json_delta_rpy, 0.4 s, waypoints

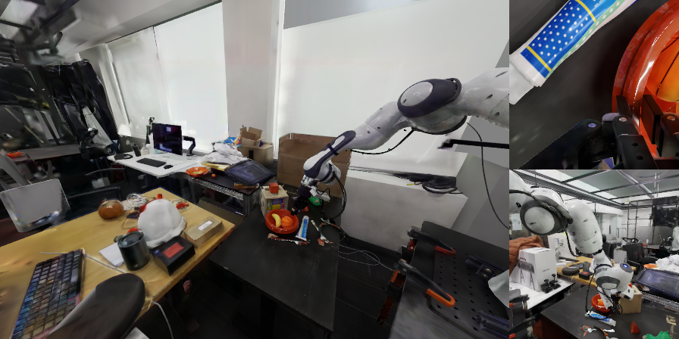R 648 -57 71, 10 44 -89, 19 87 45, 17. Camera 250 592 616, 70 -62 -37, -66 -75 1

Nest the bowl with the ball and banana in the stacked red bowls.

{"arm": {"position": {"x": -1.3, "y": -0.2, "z": 0.9}, "rotation": {"roll": 0.3, "pitch": 0.4, "yaw": 0.5}, "grip": 0.38}}
